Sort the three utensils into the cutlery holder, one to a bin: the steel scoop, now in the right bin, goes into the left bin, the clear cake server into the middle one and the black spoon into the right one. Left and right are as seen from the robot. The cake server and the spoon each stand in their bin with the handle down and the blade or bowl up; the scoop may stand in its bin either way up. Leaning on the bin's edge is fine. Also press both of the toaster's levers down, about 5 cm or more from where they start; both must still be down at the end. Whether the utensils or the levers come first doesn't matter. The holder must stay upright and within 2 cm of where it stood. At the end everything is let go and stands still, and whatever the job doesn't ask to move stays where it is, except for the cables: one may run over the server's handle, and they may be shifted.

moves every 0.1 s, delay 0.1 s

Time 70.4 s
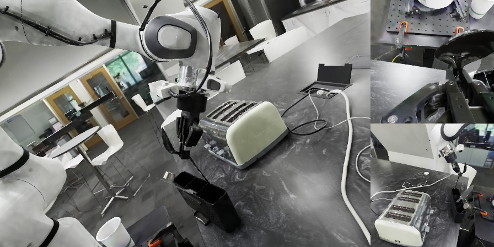C516 R467561388439578487468491594014e409449365

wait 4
R500510500
R500520500500500498490
R500535501
R500548501501500497490
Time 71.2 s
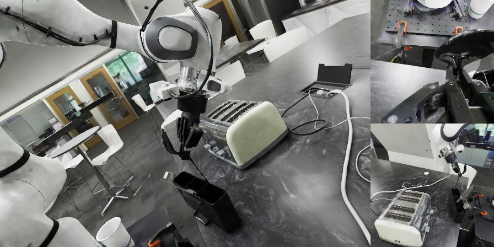C516 R467562388439578487469491594014e410450364

R499544500
R499547499
R500549498500500496490
R501542497499500496490
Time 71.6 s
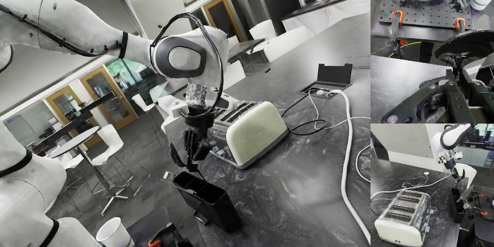C516 R466574389439579490469488594014e415452364

R500540496498500496490
R501538495498500496490
R502533494497499496490
R502529493497499496490
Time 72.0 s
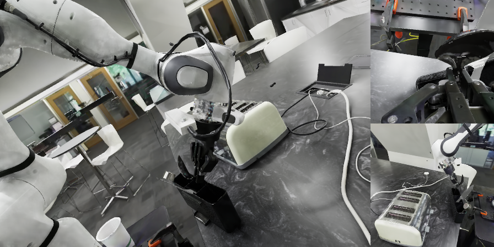C516 R466584391440579492470487594014e419454364

R502521492496499496490
R502514492496499496490
R502510491496499496490
R502508491496499496490
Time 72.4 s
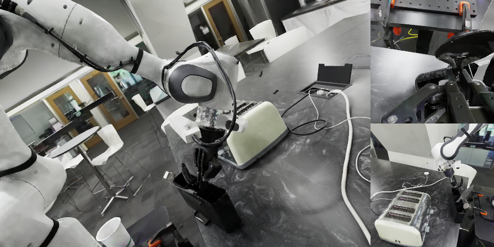C516 R466588391440579492469486594014e422455364

R502508491496499496526
R502508491496499496526
R501506493496500497525
R500503496497500498516
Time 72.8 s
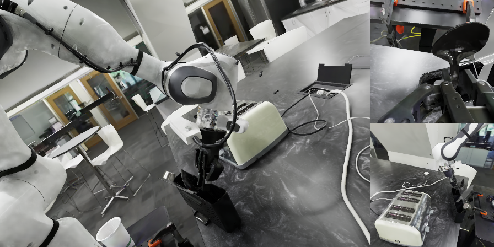C516 R467590389441580491469488594028e422455364

R499501499498500499507
hold
hold
hold
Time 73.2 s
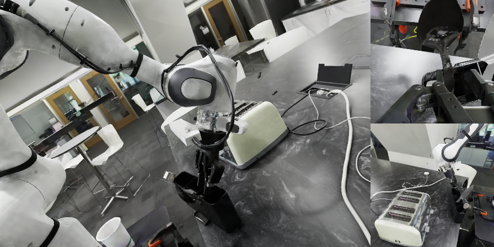C516 R466591389442581489469491595040e422455364

hold
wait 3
R502490500
R503481501
R506467502500500500510
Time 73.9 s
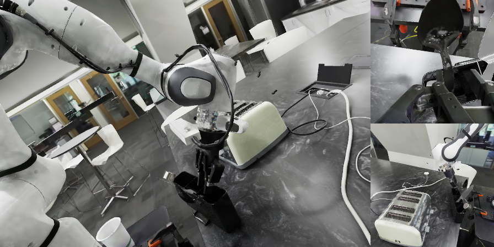C516 R467590389443581489469491595040e421455364

R507455503500500501510
R509447504501500502513
R510444506502500502505
R507459508502500503500
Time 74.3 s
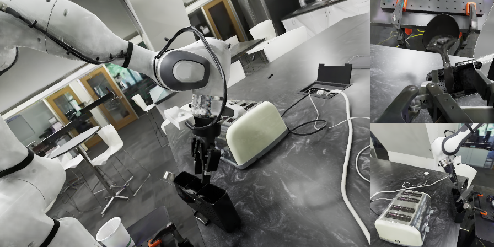C516 R470579387445582487468494595053e416452364

R502474509503500504500
R499488509504500504500
R497495509504500505500
R497496508504501505500
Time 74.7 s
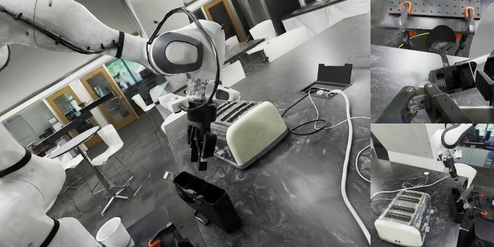C516 R472572387446583486468495595055e412451365

R497496508504501505500
R499497507504500504500
R501499505503500503500
R502501503
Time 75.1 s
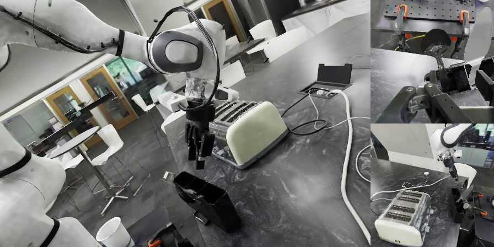C516 R470571389443582488469492595055e413451365

R502502501
R502502500
hold
hold
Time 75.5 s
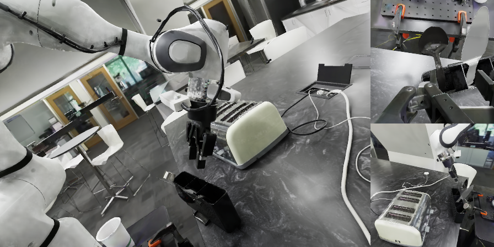C516 R471571390442581489469490594055e414451365

hold
hold
hold
hold
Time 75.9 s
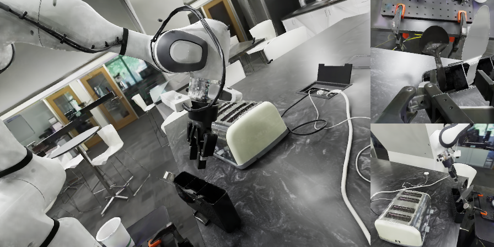C516 R471571390442581489469490595055e415452364

hold
hold
hold
hold
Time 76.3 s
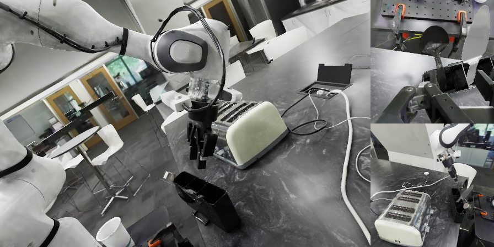C516 R471571390442581489469490595055e415452364

hold
hold
hold
hold
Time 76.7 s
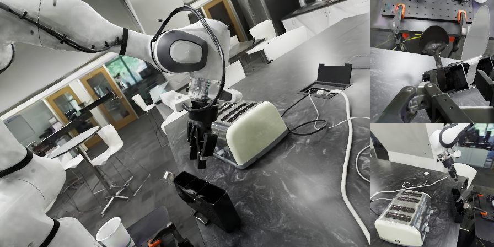C516 R471571390442581489469490595055e415452364

hold
hold
hold
hold
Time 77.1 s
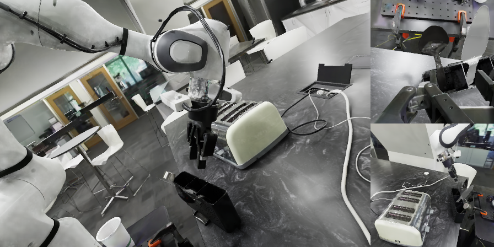C516 R471571390442581489469490595055e415451364

done
